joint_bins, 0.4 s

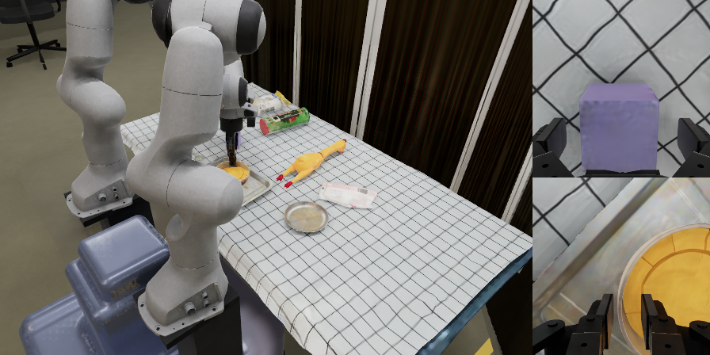R joints 24 20 20 -130 -12 137 48, 352 87 69, -12 -14 -98, -64 -75 19, 21. L joints 5 16 -6 -144 4 160 -5, 460 237 41, 0 0 -100, -70 -71 0, 80. Camera -280 -839 862, 51 60 -62, 77 -64 0

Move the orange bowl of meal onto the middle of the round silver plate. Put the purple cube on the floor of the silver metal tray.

128 128 128 128 128 128 128 57 128 128 128 128 128 128 127 228
